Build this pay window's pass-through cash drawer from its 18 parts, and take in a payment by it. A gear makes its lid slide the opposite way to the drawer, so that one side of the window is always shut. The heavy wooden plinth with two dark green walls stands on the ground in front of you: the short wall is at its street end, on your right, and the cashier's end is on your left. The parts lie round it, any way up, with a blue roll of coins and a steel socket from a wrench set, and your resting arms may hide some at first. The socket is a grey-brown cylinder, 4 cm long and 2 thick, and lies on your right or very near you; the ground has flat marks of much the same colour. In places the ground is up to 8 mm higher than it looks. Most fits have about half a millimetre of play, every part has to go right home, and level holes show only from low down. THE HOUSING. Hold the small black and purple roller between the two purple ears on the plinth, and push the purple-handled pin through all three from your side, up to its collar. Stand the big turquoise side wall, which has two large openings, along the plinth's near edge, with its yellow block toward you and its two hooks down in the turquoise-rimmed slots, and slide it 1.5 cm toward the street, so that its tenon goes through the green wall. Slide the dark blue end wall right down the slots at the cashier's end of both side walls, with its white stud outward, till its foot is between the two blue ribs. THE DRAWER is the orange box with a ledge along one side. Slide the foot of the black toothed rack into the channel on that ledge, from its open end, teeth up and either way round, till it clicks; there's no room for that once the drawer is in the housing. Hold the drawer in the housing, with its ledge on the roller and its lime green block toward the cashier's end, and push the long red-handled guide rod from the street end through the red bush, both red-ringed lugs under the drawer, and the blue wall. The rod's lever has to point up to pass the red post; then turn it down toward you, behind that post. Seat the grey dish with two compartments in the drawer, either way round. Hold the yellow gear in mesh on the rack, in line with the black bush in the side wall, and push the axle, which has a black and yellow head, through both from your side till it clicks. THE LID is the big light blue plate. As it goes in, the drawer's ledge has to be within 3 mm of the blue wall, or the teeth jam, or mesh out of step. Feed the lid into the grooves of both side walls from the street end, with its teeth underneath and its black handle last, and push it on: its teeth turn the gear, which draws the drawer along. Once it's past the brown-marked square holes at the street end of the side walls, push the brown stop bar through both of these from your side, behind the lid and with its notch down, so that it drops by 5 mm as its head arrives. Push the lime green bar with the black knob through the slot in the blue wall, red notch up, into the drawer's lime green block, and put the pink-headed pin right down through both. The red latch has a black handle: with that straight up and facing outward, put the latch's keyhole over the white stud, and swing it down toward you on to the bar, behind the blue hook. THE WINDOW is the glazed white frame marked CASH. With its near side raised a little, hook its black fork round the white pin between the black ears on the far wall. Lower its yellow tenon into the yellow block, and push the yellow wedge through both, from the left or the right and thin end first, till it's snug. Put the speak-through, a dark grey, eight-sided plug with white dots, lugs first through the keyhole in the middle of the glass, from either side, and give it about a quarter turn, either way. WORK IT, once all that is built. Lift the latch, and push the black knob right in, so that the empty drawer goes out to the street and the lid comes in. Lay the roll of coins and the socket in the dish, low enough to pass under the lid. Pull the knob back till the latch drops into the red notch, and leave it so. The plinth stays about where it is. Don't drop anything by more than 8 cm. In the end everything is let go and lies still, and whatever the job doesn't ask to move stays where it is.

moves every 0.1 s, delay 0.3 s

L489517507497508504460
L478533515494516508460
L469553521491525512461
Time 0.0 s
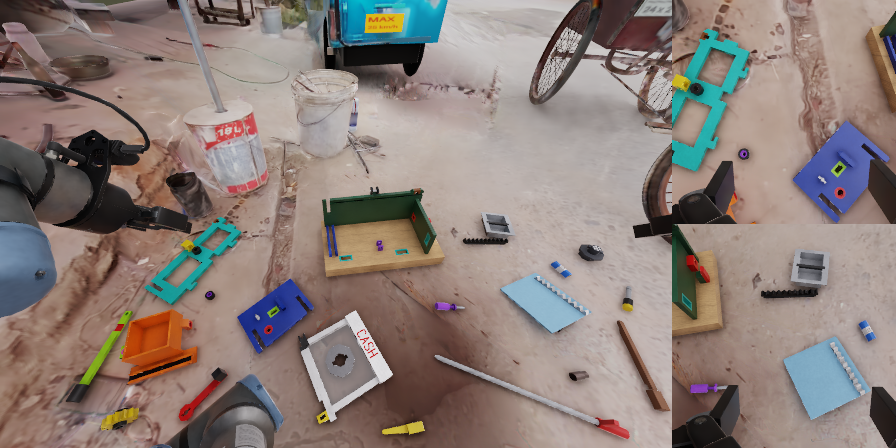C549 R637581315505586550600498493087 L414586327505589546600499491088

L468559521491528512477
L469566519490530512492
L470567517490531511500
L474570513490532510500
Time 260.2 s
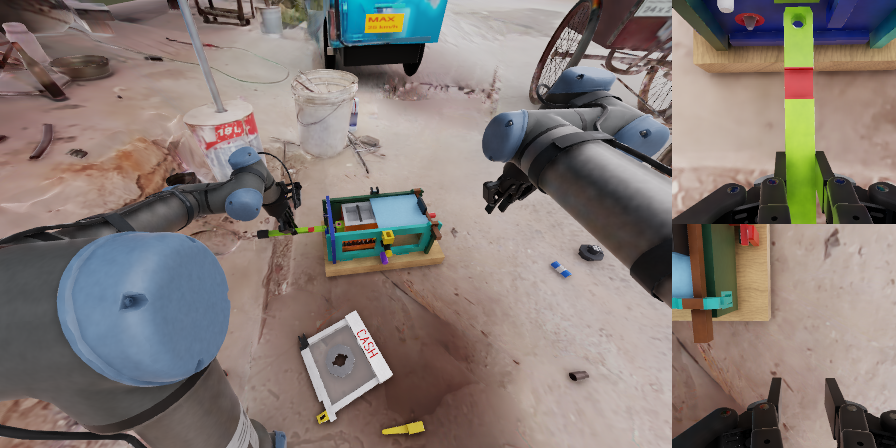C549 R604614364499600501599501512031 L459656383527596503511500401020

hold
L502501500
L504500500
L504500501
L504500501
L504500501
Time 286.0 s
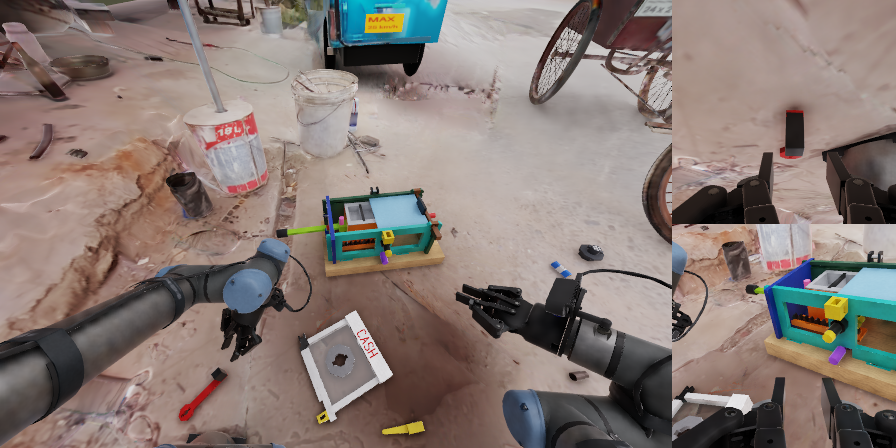C549 R565623309434538564574517566027 L424668288456572446577499436038

L491511491
L487515487499501498500
L487515487499501498500
L488517487
L488519486
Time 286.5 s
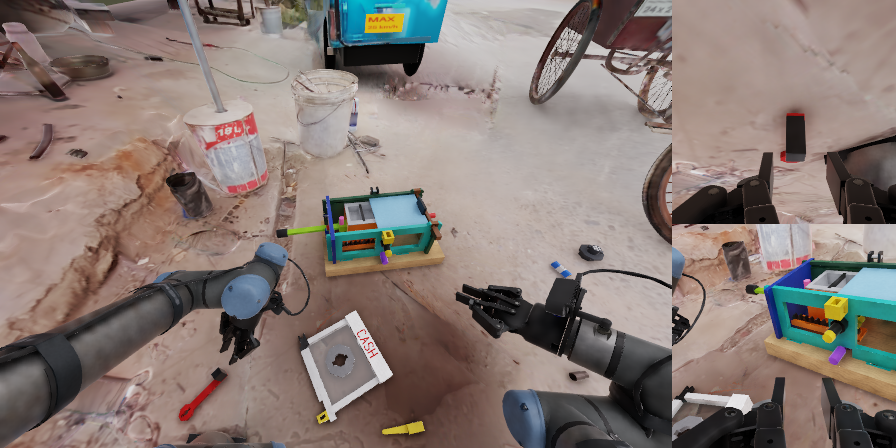C549 R565623309434538564574517566027 L422670286456572446576498435038

L490517487
L491515489
L494510492
L495507494
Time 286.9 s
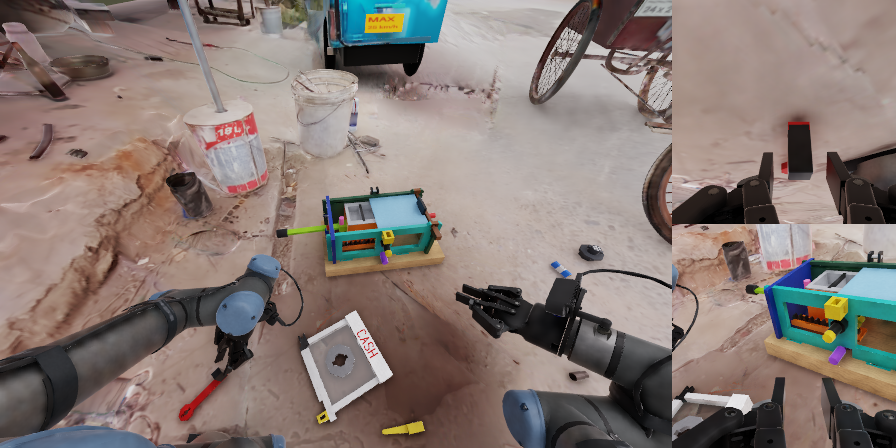C549 R565623309434538564574517566027 L418677281457572446576496435038

L497504497
L498503498
L499501499500500500462
L499500499500500500462
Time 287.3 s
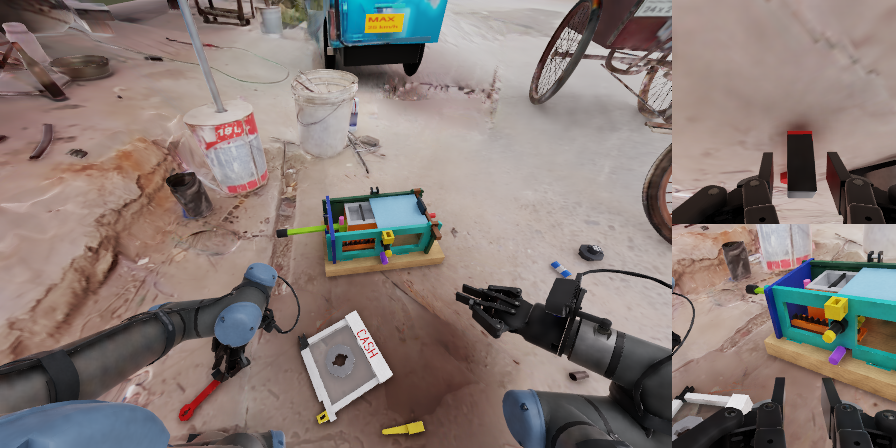C549 R565623309434538564574517566027 L416680279457572446576496435038

L499500500500500500463
L500500500500500499479
L500500500500500500481
L500500499500500500481
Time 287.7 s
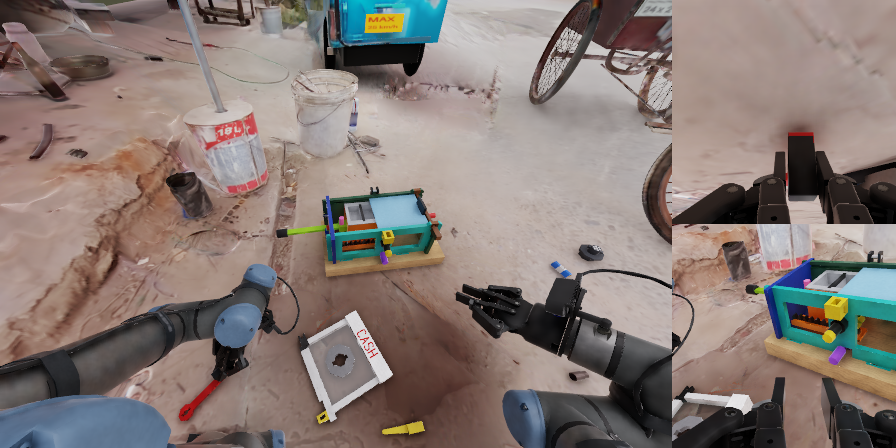C549 R565623309434538564574517566027 L415681278457572446576496435020

L500500499500500500481
hold
hold
hold
